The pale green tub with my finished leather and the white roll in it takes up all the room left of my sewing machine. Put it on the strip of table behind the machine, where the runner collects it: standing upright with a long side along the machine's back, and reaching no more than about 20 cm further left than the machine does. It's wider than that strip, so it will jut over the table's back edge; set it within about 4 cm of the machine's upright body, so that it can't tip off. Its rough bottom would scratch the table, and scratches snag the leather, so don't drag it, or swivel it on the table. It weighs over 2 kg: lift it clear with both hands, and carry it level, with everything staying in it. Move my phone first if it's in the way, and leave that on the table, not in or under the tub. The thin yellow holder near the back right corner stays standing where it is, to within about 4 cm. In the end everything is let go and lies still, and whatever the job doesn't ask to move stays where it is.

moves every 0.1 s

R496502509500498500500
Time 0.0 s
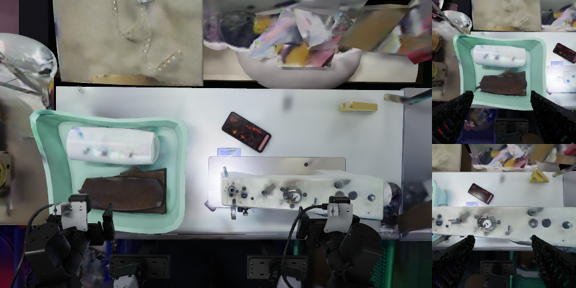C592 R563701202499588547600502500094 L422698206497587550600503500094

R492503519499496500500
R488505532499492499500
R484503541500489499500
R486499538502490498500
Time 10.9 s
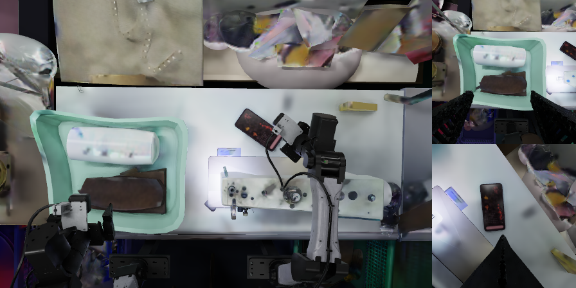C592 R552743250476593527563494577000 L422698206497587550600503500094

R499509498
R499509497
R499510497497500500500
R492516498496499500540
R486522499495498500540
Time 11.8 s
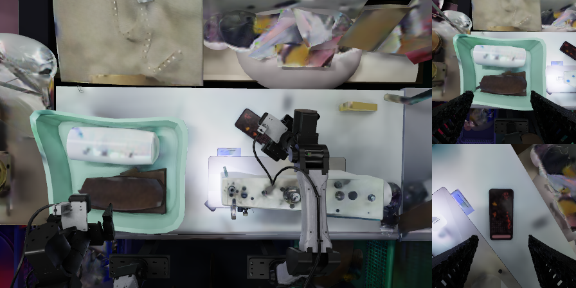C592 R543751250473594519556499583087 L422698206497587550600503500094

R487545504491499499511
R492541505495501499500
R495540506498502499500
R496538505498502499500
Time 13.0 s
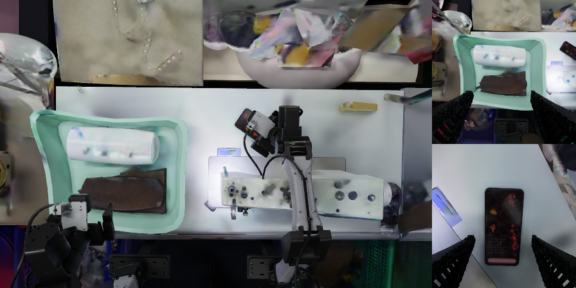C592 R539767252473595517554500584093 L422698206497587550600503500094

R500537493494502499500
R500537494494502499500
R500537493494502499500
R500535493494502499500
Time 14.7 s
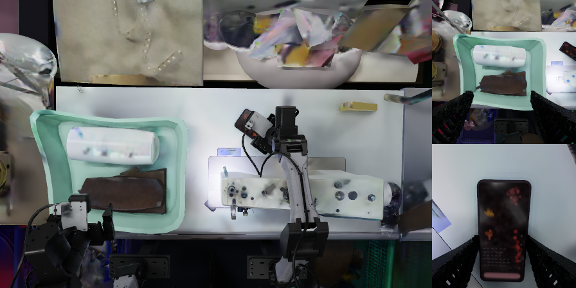C592 R538774252474595516555502583076 L422698206497587550600503500094

R500500499500500500460
R500501499499500500460
R500501499499500500460
R500498499
R500495499
R500488500
R500482501
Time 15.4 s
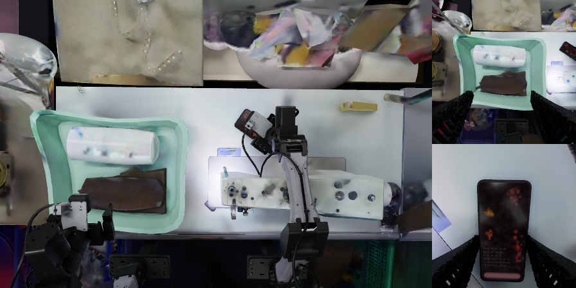C592 R538774252474595515555502583076 L422698206497587550600503500094

R500477501
R500471502
R499473504
R499476505503500501490
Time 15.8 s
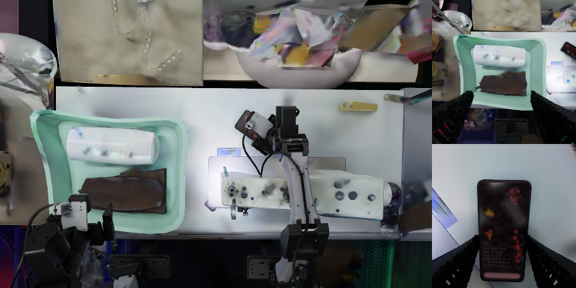C592 R538772250474596512555504583076 L422698206497587550600503500094

R499479505504500501490
R499479506504500501490
R499479507504500501490
R499479507504500501490
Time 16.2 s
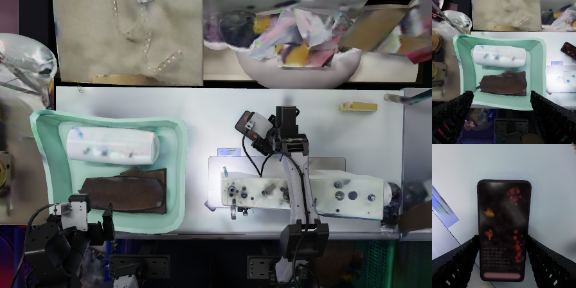C592 R538771250474596512555505583076 L422698206497587550600503500094

R499480507505500501490
R499483506504500501490
R499485504503500501490
R499486504503500501490
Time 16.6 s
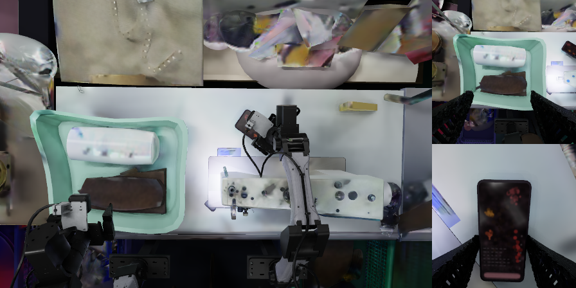C592 R538769251474596513555504583076 L422698206497587550600503500094

R499488503503500501490
R499491502
R500496501
hold
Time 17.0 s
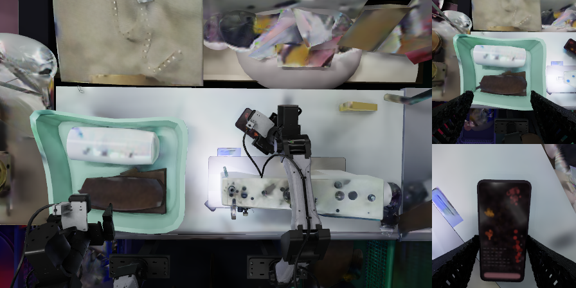C592 R538766252474595516555502583076 L422698206497587550600503500094

R500502500
R499502500
R499502500
R499502500
R500502500
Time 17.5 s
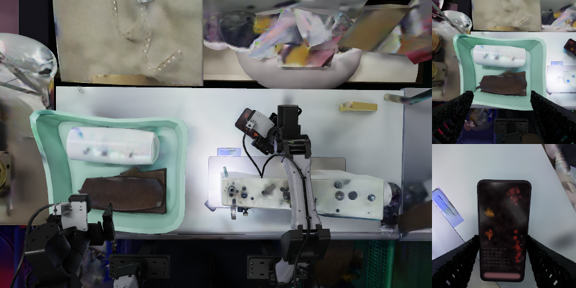C592 R538766252473595515555502583076 L422698206497587550600503500094

R500502500
R500502500
R500502500
R500502500
R509499499500501500490
R518496498500502500490
R531492496500505499490
R542488494500507499490
R537487494501506499490
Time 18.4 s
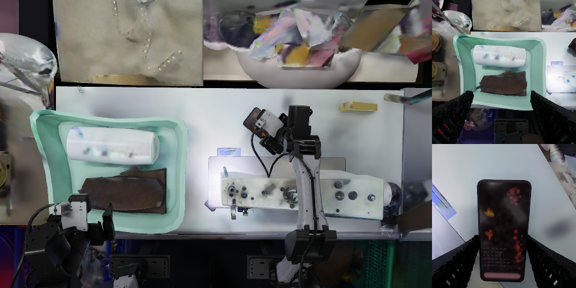C592 R546765252474595517561503579076 L422698206497587550600503500094

R536485492501506499490
R536486491500506499490
R535489489499506499490
R541491488499509499490
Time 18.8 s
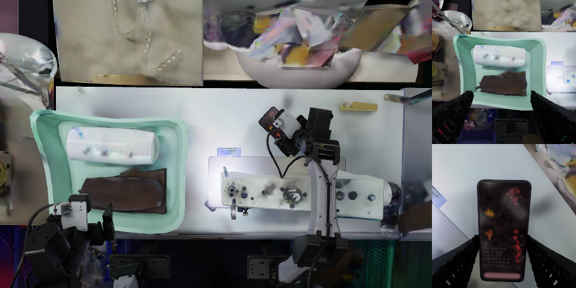C592 R558762251476595519568502574076 L422698206497587550600503500094

R543490489500510499490
R540489490500510499490
R541490490500511499490
R542491489499512499490
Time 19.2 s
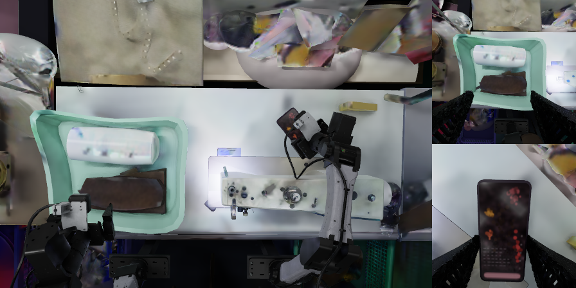C592 R571760249478595522576502565076 L422698206497587550600503500094

R539491491499512499490
R542490492500513498490
R544490494500513498490
R542493493500513498490
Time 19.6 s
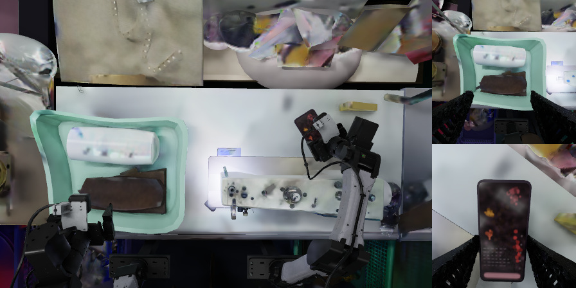C592 R584757247481595525584502555076 L422698206497587550600503500094

R544495493499514498490
R545500491498514498490
R542503492497513498490
R545508492496513499490
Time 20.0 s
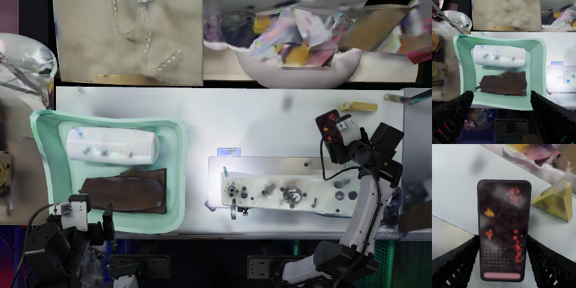C592 R597752246486594531590499543076 L422698206497587550600503500094

R546514490495513499490
R543521490494512500490
R544527488493512501490
R545528489493512501490
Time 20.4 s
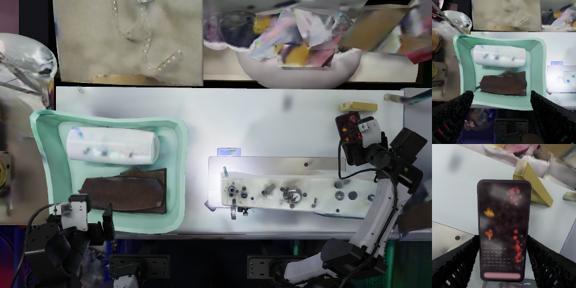C592 R610751245490594533595499532076 L422698206497587550600503500094

R542527489493511501490
R543529489493509500490
R544532488494508500490
R534532490494506501490
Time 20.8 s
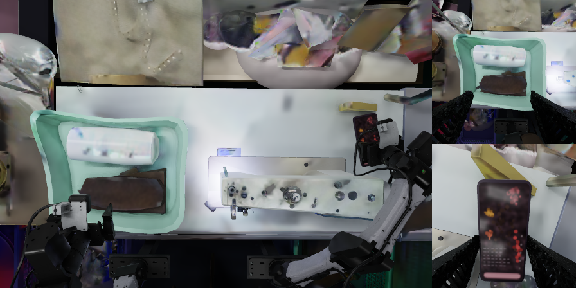C592 R623753243493594534597499522076 L422698206497587550600503500094

R529538489493504501490
R524540491493501501490
R517537493494500501490
R513539492494499500490
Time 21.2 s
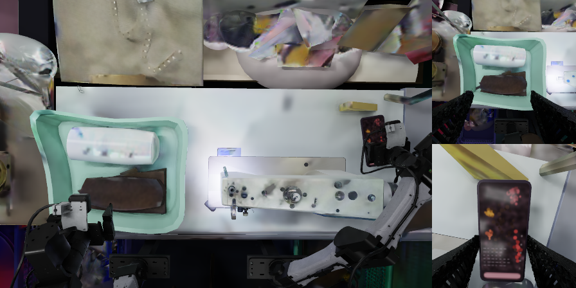C592 R629759242493594533598501519076 L422698206497587550600503500094

R510539492495499500490
R509540493495499500490
R508543493495499500490
R508542493495499500490
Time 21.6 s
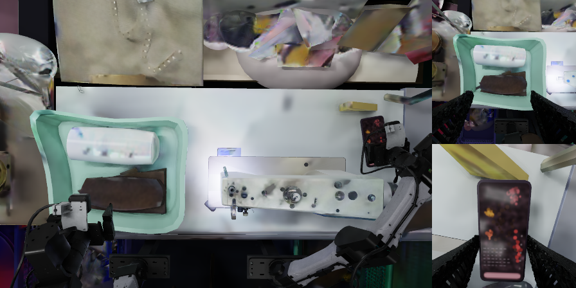C592 R630761242493594533598500519076 L422698206497587550600503500094

R507542493495499500490
R507541494495500500490
R506541493495500501490
R506542493495500501490
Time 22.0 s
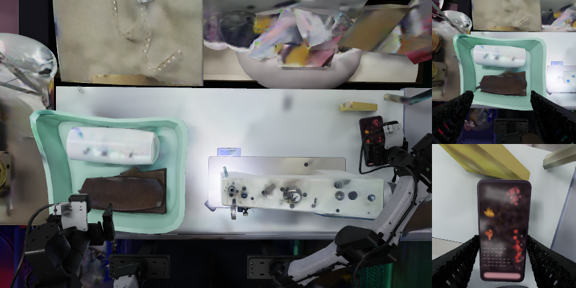C592 R631764242493594533598500520076 L422698206497587550600503500094

R505541492495500501490
R505538492495500501490
R504535493495500501490
R505532493495500500490
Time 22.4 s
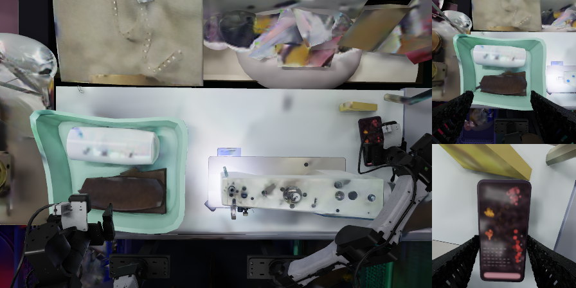C592 R631766242493594532598500520076 L422698206497587550600503500094

R504532493495500500490
R504532493495500501490
R503529492495500501490
R503519493496500500490
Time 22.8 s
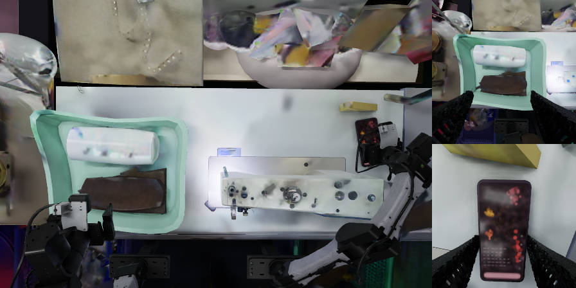C592 R631773241492595530598502519076 L422698206497587550600503500094

R502506496
R502500498
R500500498
R500500498
R500500498
R500500498
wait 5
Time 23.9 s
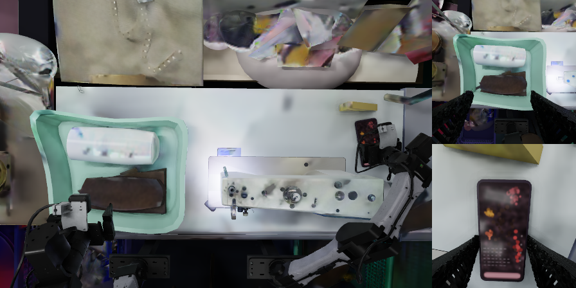C592 R632773241492595529598502520076 L422698206497587550600503500094

R500500499500500500519
R500500498500500500519
R500500499500500500517
hold
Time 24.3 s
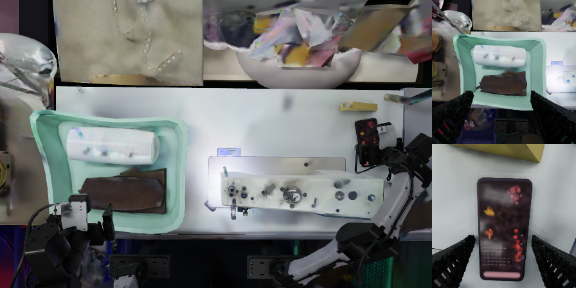C592 R632774240493595529598501521093 L422698206497587550600503500094

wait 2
R500493500
R500487500
R500476500
R501464501
R491455505 L496503501
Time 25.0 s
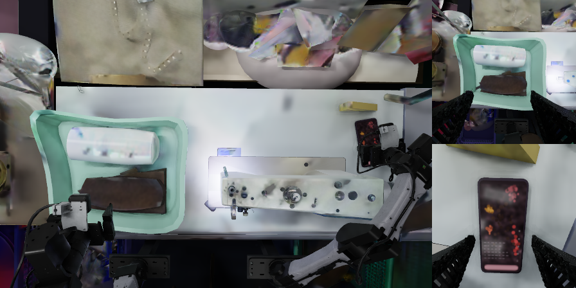C592 R633770240494596528598500520093 L422698206497587550600503500094

R479452508 L493506502
R474460506 L493506503500500499500
R468451509503501502473 L491508504501500499471
R463444512505501501473 L491508506502500498471
